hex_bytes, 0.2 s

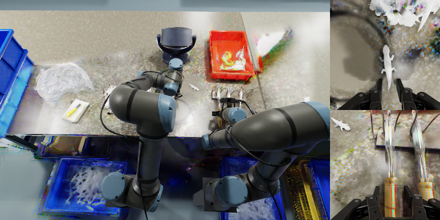R 342 1052 536, 3 87 50, 100 -1 -5, 52. L 60 1063 676, 0 100 0, -47 0 88, 30. Camera 1813, -1 88 47, 100 1 0

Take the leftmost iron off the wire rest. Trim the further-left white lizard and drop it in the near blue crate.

800800800800800800DCA7FF8017FB800800800FFF
